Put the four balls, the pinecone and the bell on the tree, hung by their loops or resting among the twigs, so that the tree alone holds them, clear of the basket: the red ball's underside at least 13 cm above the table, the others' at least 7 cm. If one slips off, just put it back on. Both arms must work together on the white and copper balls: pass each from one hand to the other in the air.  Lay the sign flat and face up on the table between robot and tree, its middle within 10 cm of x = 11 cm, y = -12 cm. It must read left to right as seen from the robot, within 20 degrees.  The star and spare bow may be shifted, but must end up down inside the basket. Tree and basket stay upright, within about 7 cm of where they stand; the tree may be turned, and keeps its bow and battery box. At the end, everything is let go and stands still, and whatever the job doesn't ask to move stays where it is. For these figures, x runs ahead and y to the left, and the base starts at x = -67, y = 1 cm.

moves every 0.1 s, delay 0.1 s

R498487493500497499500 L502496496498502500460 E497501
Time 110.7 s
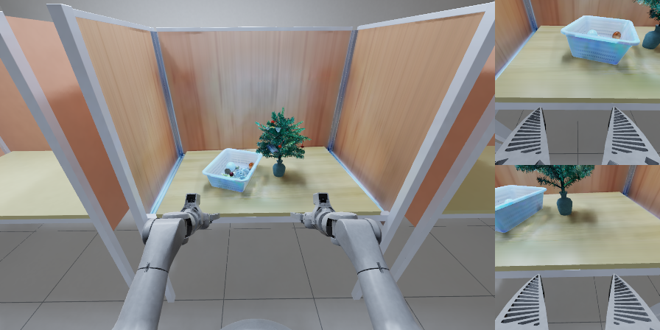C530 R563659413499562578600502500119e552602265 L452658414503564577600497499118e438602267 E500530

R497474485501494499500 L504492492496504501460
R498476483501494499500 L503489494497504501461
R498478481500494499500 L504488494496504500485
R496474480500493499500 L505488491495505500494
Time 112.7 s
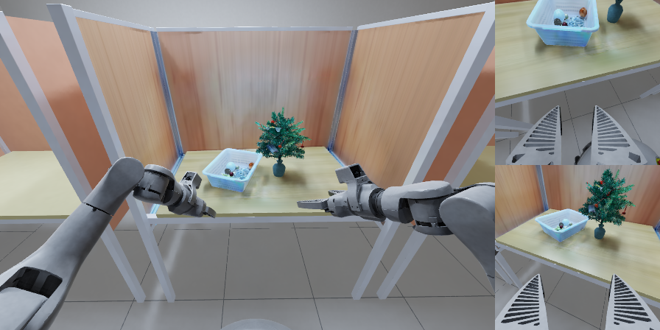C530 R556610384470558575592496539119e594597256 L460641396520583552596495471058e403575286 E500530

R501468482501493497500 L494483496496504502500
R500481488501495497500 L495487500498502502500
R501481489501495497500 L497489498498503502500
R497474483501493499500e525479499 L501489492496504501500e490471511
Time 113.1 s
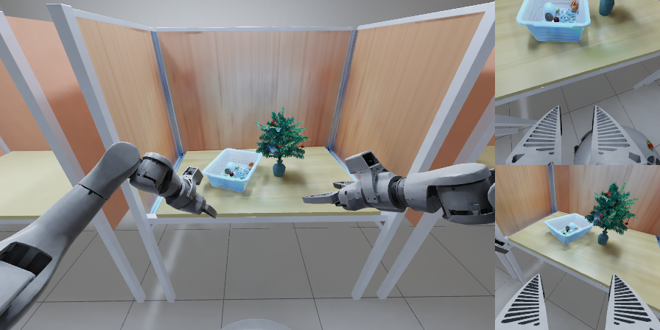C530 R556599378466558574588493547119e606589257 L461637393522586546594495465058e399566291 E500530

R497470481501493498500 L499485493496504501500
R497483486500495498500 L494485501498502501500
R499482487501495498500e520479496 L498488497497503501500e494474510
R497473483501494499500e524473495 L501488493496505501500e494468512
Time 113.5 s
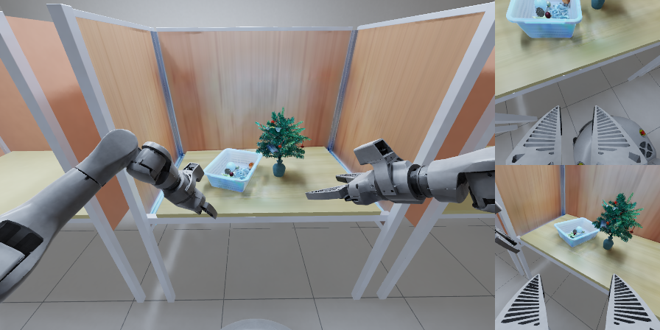C530 R555588372460558572584491554119e614582258 L462634388524589539591493460058e396557295 E500530

R496472480500493498500 L499481497497504501500
R498483487500495498500 L499484501498502501500
R498481488501495498500e515478493 L499488498498503501500e498476508
R497474484501494499500e518473491 L500488495497504501500e498471508
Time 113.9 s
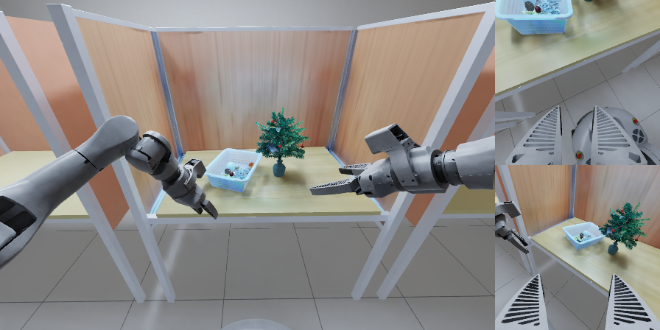C530 R554578366456557569579489560119e621573257 L464630385525592532589491455058e395547299 E500530

R496479482500493499500 L500483499498503501500
R498485487500495499500 L500484501499502500500
R501486491500497498500e510481493 L500490498498502500500
R500487492500497499500e511478490 L500492497498502500500e500480505
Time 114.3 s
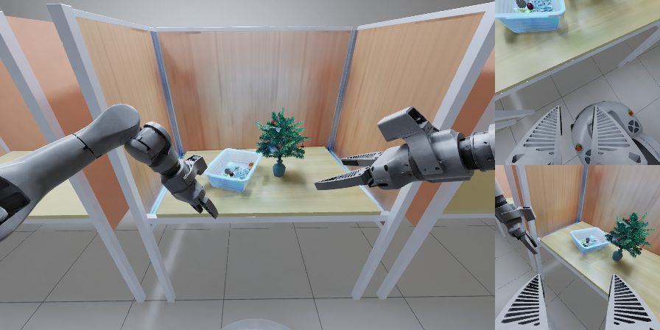C530 R553569360451557566574487566119e626565255 L464626383526593527587490452058e395539301 E500530

R497493491499497499500 L500491500499502501500
R498495493499498499500 L500490503
R499494495500498500500 L500494500500501500500
R500494496e505487488 L500498498e500484502
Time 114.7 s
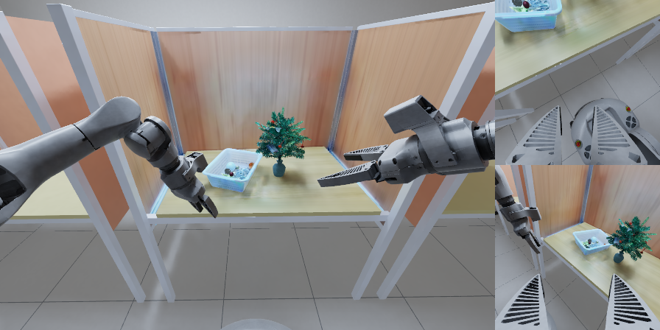C530 R552565357449558564571486569119e629559253 L465624382526594524586489450058e395533303 E500530

R501494498501499500500e506484486 L499498499499501500500e500480503
R497503494 L499490506
R500500496499499499500 L500491505501500500500
R500496498 L500497500499501500500
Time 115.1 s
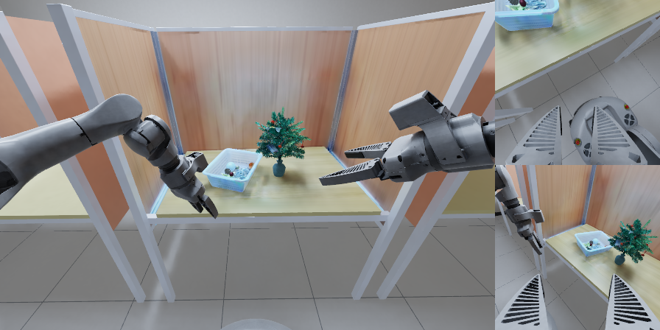C530 R552562356448557564570486570119e631556250 L465623381526594523585489449058e395529303 E500530

R500497498e503490494 L499498500e501485503
R500498499e503492493 Le501485502
R498505498 L499491508
R499502499 L500495505
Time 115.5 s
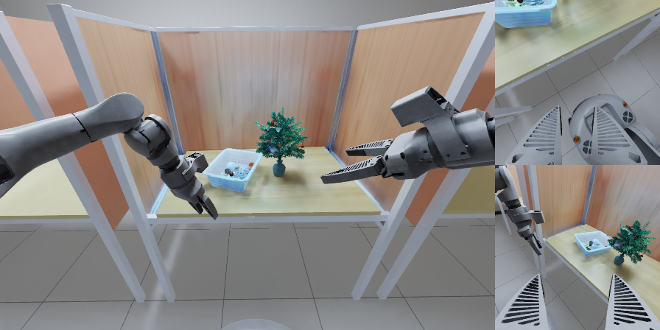C530 R552561355448557564570485570119e631553249 L465623380526594521585488448058e395525304 E500530

hold
hold
hold
hold
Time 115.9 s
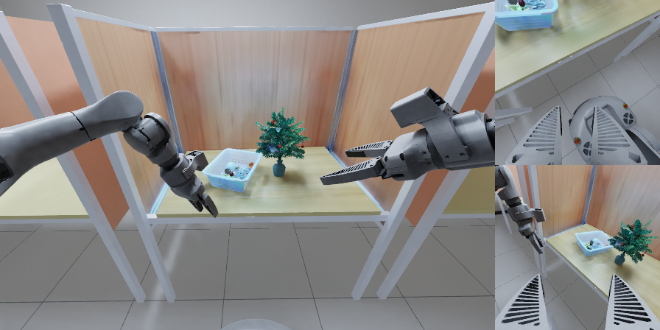C530 R552562355448557563570485570119e631553248 L465623381526594522585488448058e395524304 E500530

Le500484501
Le502469501
L500489508e503461501
L500489508e506460501
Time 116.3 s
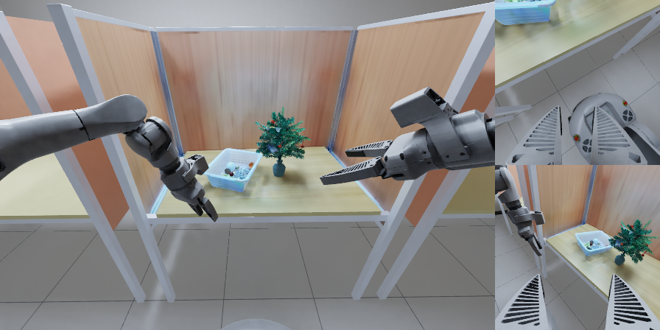C530 R552562355448557563570485570119e631553248 L464626378525595519585488448058e396519305 E500530

L503486511503499499500e509458501
L506482513504499498500e512455501
L507481513504500497500e515452500
L502487509503499498500e519451500
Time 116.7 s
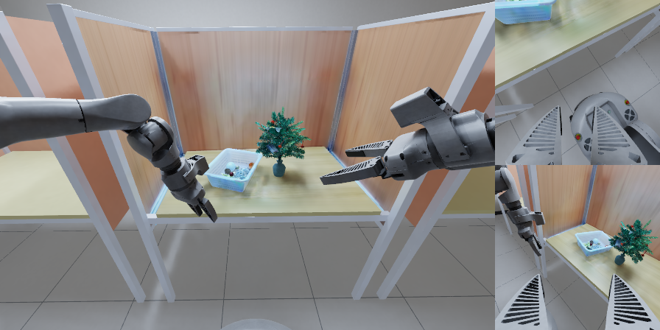C530 R552562355448557563570485570119e631553248 L465625379525595520585489448058e399508306 E500530

L496496503e526447503
L496497503e533441504
L492496504e539437504
L488495505e535444502
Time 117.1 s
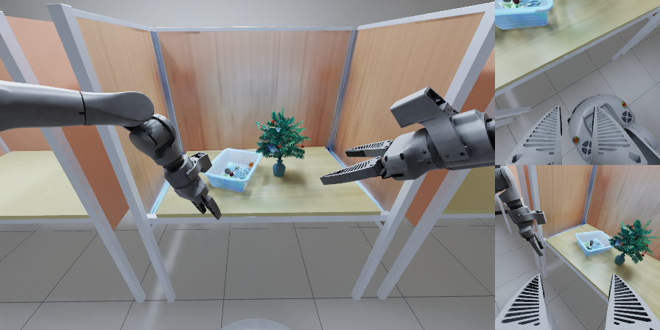C530 R552562355448557563570485570119e631553248 L468624379527594520584488447058e402501307 E500530

L483495507502498501500e529451499
L480494509502497501500e524458497
L478493509503497501500
L477492510503497501500
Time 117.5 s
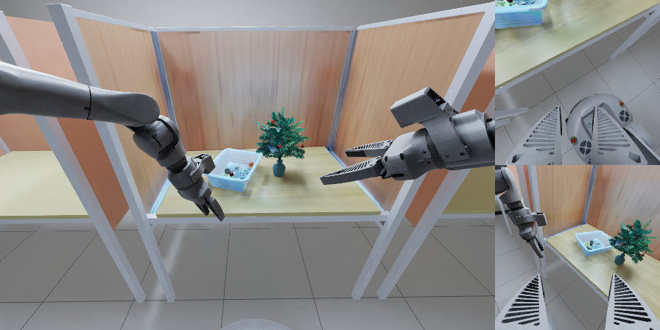C530 R552562355448557563570485570119e631553248 L470624379527594519583487446058e408495309 E500530

L479497506501497501500e512476496
L480500503500497501500e513478498
L481495508502497501500
L479495508502496501500
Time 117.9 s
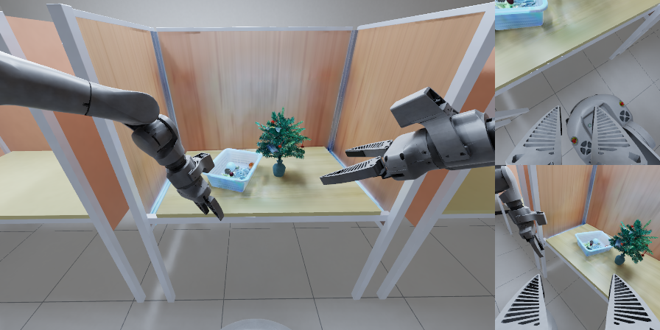C530 R552562355448557563570485570119e631553248 L470624379528594519583487446058e410491309 E500530

L478498505501496501500
L482500502501497501500
L484505498
L488506497
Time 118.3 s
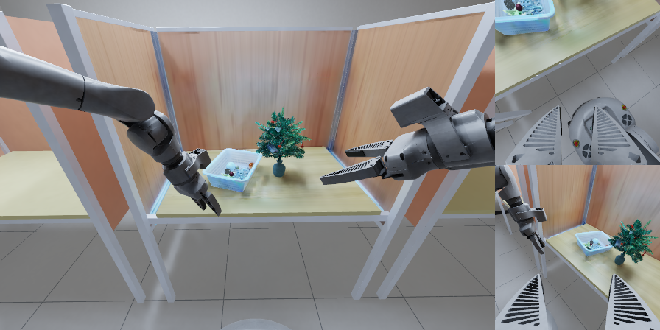C530 R552562355448557563570485570119e631553248 L467622381527594522584488447058e410489308 E500530

L492504498
L496503498
L497502499
L498501499
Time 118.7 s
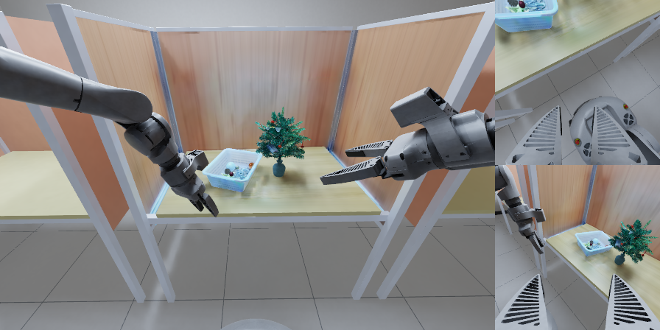C530 R552562355448557563570485570119e631553248 L465622381526594522585488448058e410488307 E500530

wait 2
B505500501
B510499501
B515499501
B518499500
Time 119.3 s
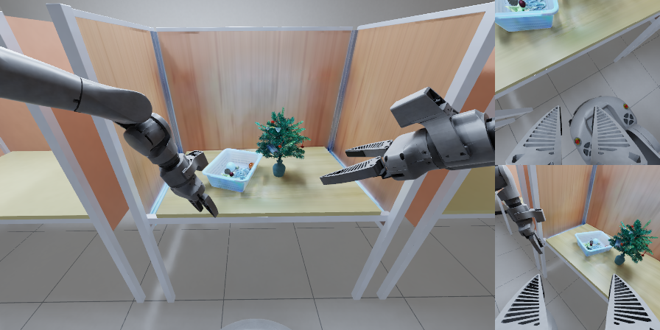C530 R552562355448557563570485570119e631553249 L465623381526594522585488448058e410488308 E500530

B520498500
B521498500
B521498500
B521498500
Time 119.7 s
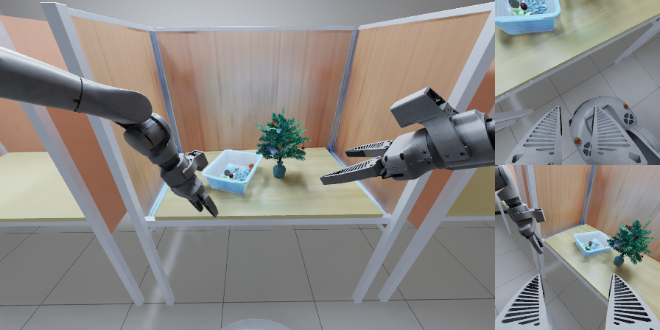C531 R557565354448557563570485570119e637556247 L470626379526594522585488449058e415492306 E500530

B521498500
B521498500
B522497500
B522497500
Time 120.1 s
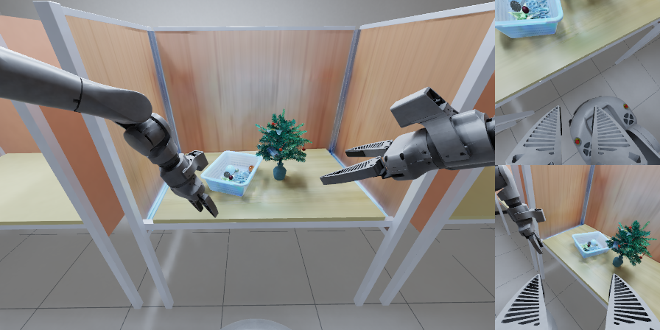C530 R547563356446557562568485572119e630554252 L460624380526594523586488451058e407489305 E500530

B522497500
B522497500
B521498500
B521498500
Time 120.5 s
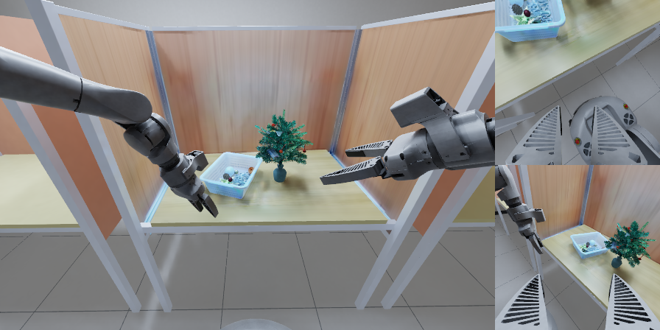C531 R555561355448557563570485570119e634552249 L468622381526594522585488448058e413487308 E500530

B521498500
B521498501
B522497501
B522497500
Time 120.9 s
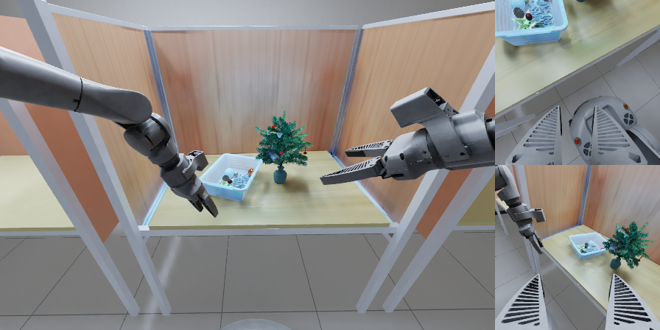C530 R554564358447557563569485571119e635555252 L467625382526594522585488449058e413490308 E500530

B522497500
B522497500
B521498500
B521498500
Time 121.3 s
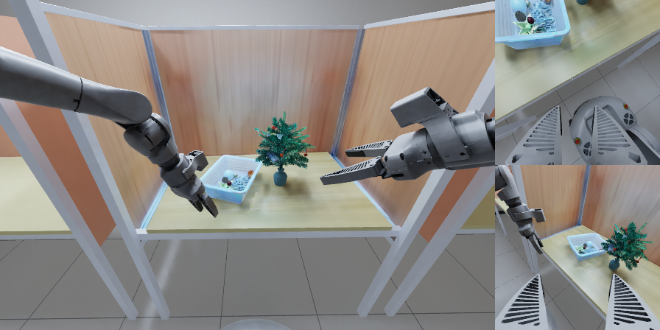C531 R551565356447557563569485571119e633556251 L464626381526594523586488450058e410492306 E500530

B521498501
B521498501
B521497500
B522497500
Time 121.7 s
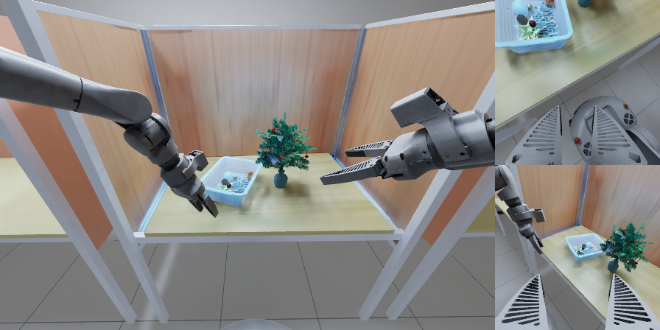C531 R551562353448557563569485571119e631553247 L464623379526594522585488449058e410488305 E500530

B522497500
B522498500
B522498501
B521498501
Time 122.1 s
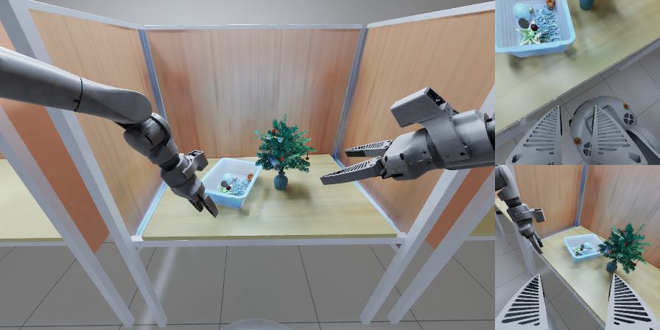C530 R552563356448557563569485571119e633554250 L465624381526594522585488449058e411490307 E500530

B521497500
B521497500
B521497501
B521498501
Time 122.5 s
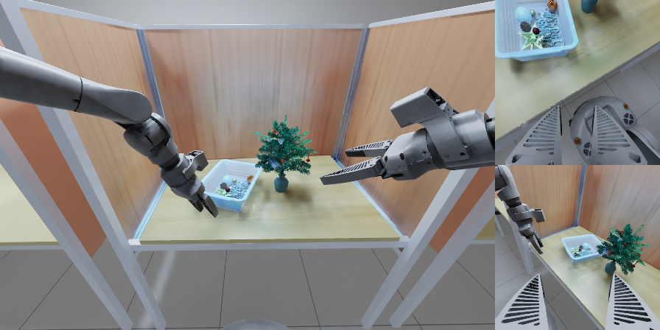C530 R554560357447557563569485571119e635551251 L468621382526594522585488449058e413486308 E500530

B522498500
B522498500
B522498500
B522497500
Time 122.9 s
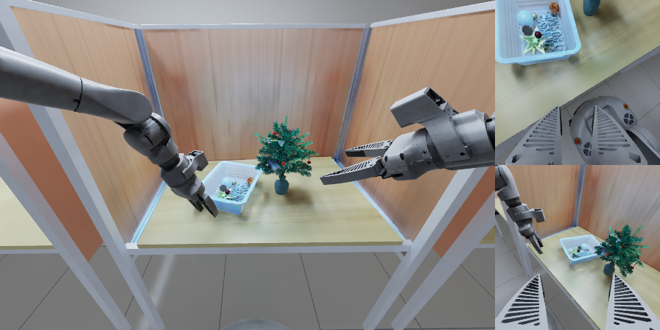C530 R554562351447557563569485571119e635553246 L467623376526594522585488449058e413488302 E500530

B521497501
B521497501
B521497500
B521498500
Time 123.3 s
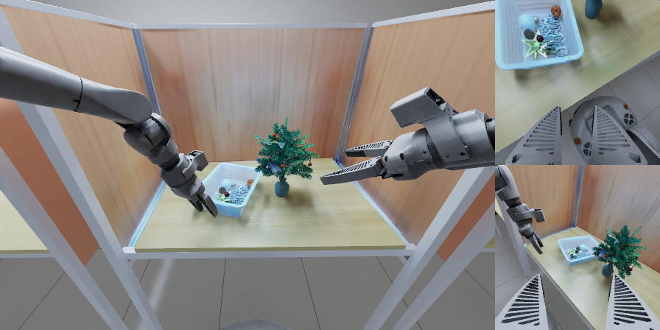C531 R553564359448557563569485571119e633555253 L466625384526594522585488449058e411491310 E500530

B521498501
B522498500
B522498500
B522497500
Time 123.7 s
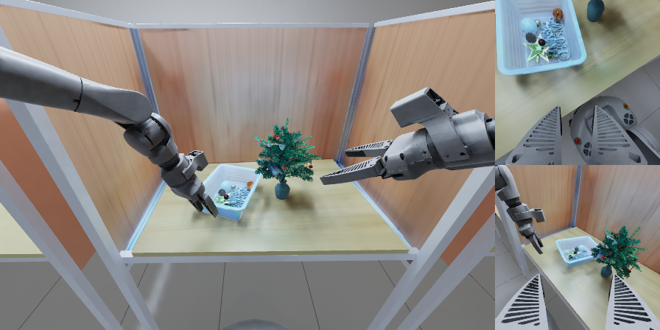C531 R549562353448557563570485570119e629553246 L463623379526594522585488448058e408488305 E500530

B522497500
B521497501
B521497501
B521498500
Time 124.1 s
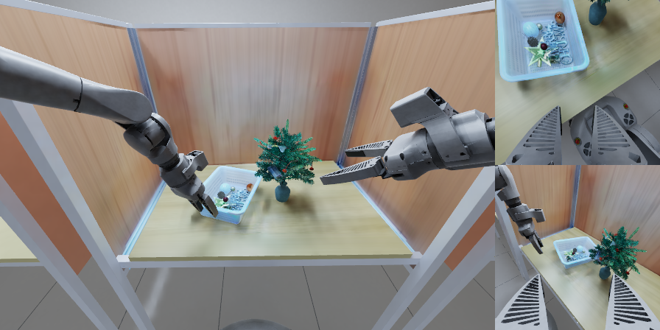C530 R553563355447557563569485571119e634554249 L466624380526594522585488449058e412490306 E500530

B521498500
B521498501
B522498501
B522497500
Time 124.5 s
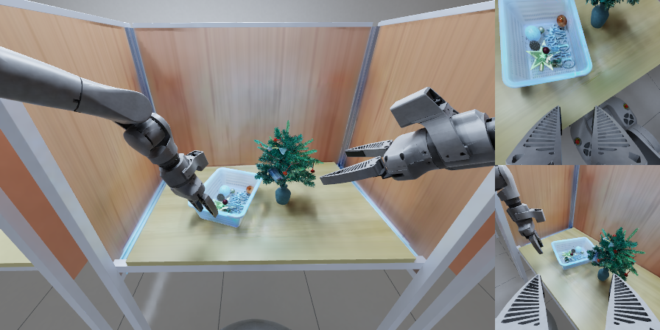C530 R553562357448557563569485571119e633553251 L466623382526594522585488449058e411488308 E500530

B522497500
B522497500
B521498500
B521498501
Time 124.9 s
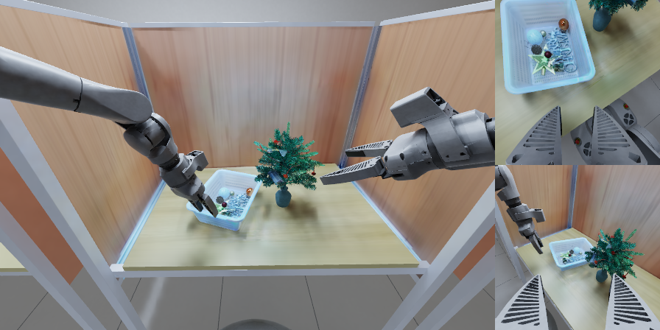C531 R553563355447557563569486571119e634555249 L466625380526594522585488449058e412490306 E500530

B521498501
B521498500
B521497500
B521497501
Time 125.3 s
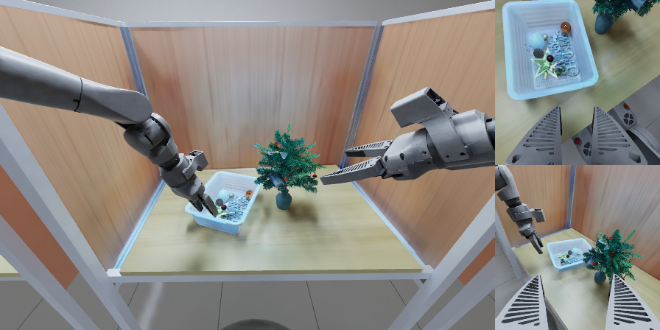C530 R548566356448557563570486570119e628557249 L461627381526594522585488449058e407492307 E500530

B522497500
B522497500
B522498501
B522498501
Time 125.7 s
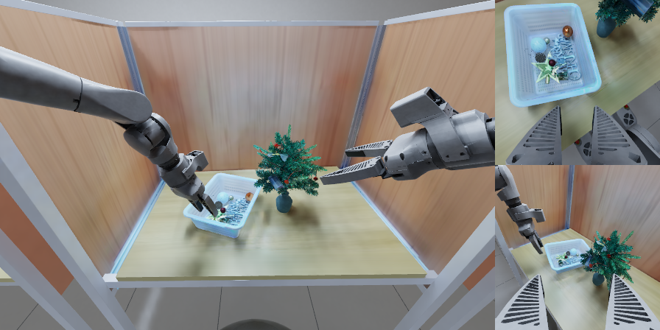C531 R553563359447557563569486571119e634554254 L467624384526594522585488449058e412490310 E500530

B521498500
B521498500
B521497500
B521497500
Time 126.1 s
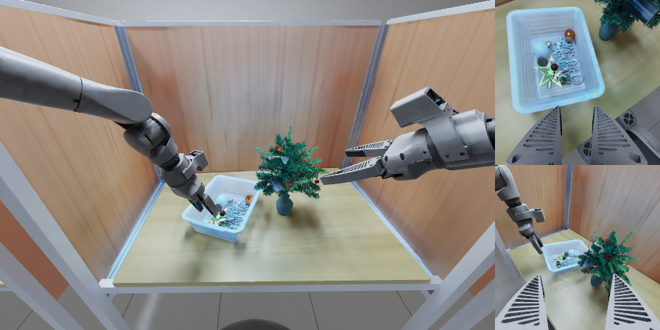C530 R549565354448557563569486570119e629556248 L462626379526594522585488449058e408492305 E500530

B522497500
B522497501
B522498501
B522498500
